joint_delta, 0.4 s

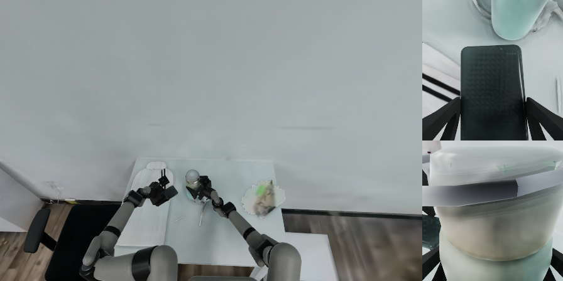R joints -12 4 -37 -71 11 -12 -21, 563 105 131, 63 78 -4, 78 -63 0, 80. L joints -17 64 -21 -100 23 27 -49, 513 255 107, 29 -50 -82, -86 -51 0, 64. Camera -60 14 1180, 66 -2 -75, -6 -100 -3

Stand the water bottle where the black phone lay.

R483546480392541578531459 L500500500500500500500459
